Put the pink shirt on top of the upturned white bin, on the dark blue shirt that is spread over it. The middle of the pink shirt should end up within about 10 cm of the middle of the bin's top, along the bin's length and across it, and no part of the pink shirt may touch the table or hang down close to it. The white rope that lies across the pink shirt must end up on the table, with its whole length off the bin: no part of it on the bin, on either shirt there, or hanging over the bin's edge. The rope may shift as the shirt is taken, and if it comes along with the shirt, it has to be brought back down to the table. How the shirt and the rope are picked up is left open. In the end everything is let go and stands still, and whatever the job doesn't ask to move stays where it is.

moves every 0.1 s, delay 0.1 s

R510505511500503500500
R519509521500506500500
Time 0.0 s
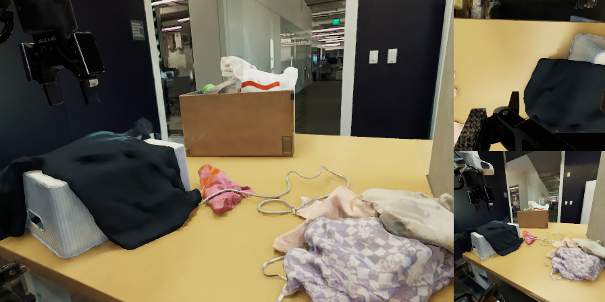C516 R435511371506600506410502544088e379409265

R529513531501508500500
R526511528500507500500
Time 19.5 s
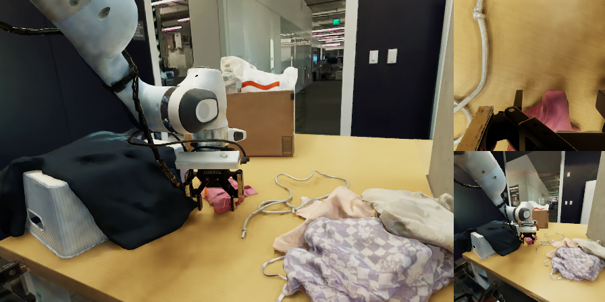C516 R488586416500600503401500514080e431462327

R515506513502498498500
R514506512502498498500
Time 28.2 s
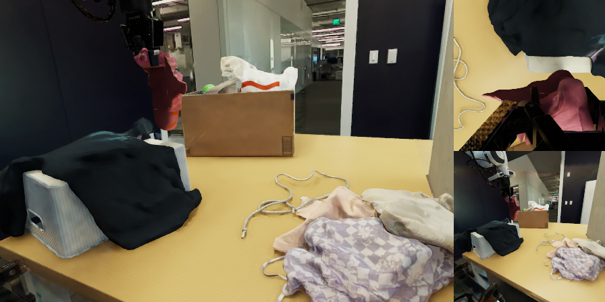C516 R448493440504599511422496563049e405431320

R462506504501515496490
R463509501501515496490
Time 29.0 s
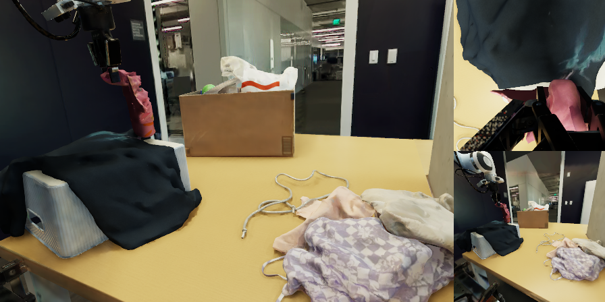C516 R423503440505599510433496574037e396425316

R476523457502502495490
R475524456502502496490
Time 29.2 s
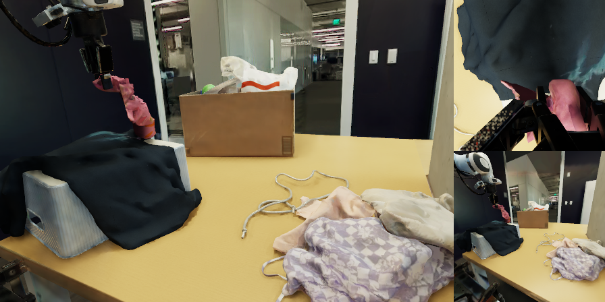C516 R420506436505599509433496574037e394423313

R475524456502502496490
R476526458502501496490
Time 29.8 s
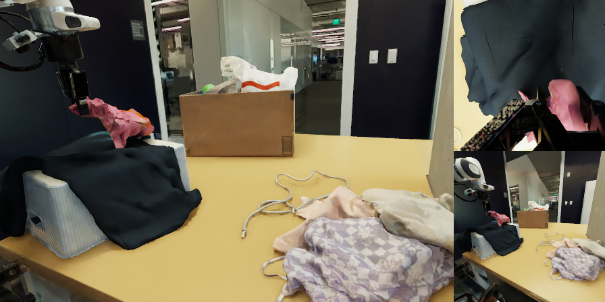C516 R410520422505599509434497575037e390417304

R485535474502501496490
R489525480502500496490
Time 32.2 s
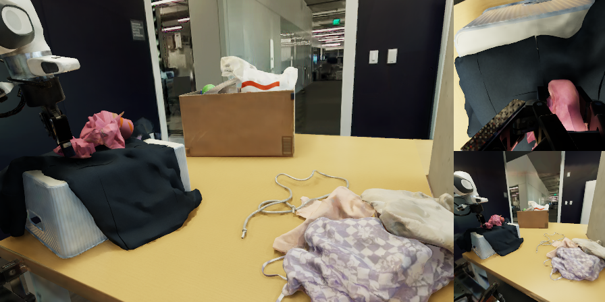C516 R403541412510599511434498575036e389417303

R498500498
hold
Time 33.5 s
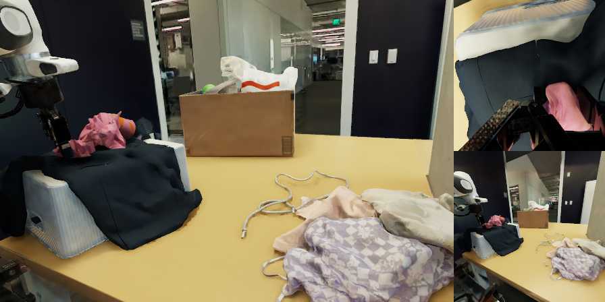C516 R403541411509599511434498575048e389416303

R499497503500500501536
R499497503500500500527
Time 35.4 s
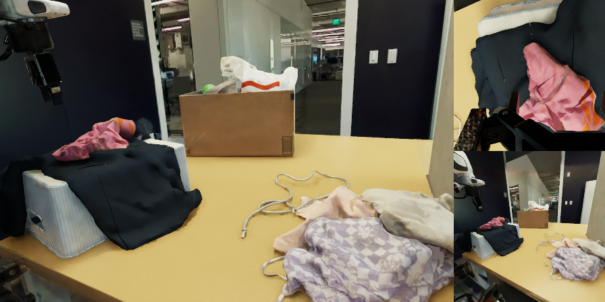C516 R402510412508599511434498575088e385412291

R502492497
R502503498
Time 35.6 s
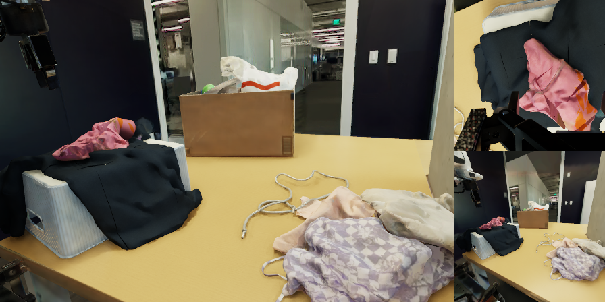C516 R402505412508599511434497575088e384411288

R502505499
R502504500
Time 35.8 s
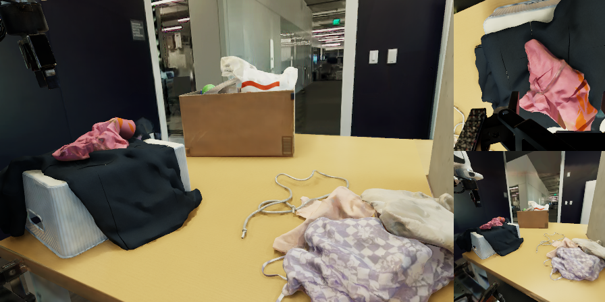C516 R402505412508599511434498575088e384411288

R502503500
R502502500
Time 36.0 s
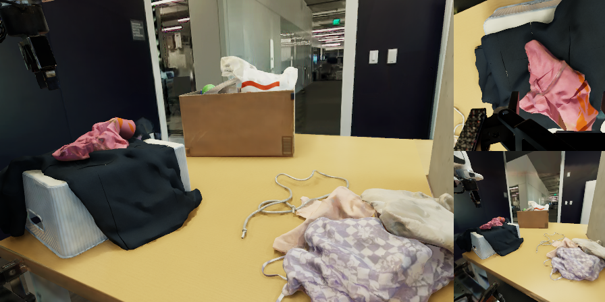C516 R402506412508599510434498575088e384411289

R502500500
R502500500
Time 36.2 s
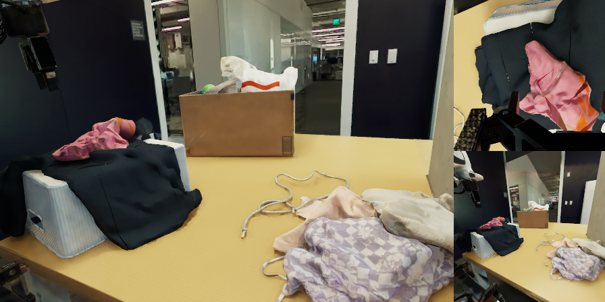C516 R402506411508599510434498575088e384411289

R502500500
hold
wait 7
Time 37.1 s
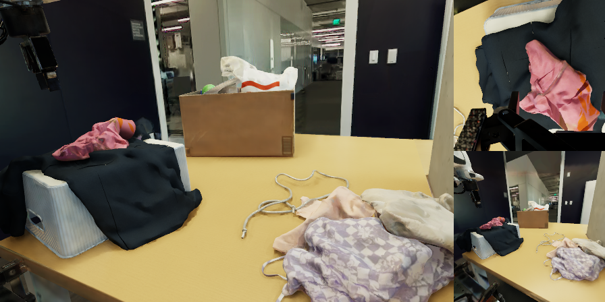C516 R402506412508599510434498575088e384411289

hold
hold
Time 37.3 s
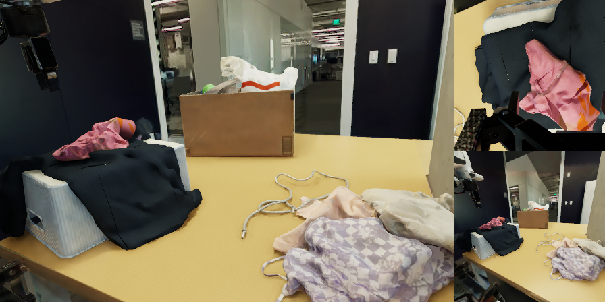C516 R402506412508599510434498575088e384411289

hold
hold
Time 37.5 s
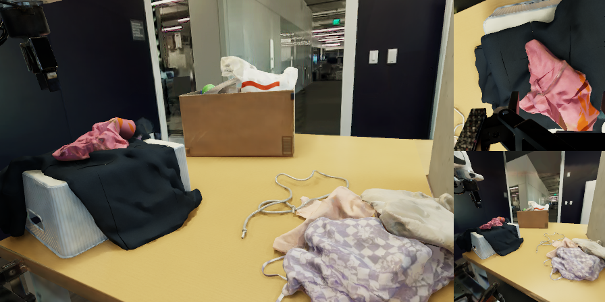C516 R402506412508599510434498575088e384411289

hold
hold
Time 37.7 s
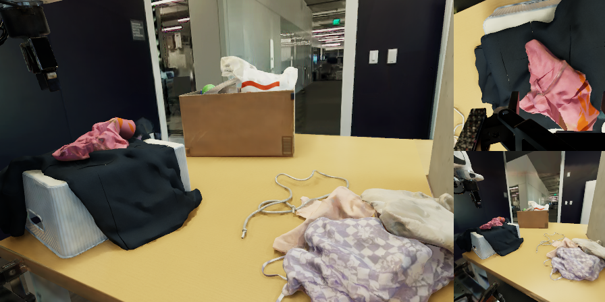C516 R402506412508599510434498575088e384411289

done
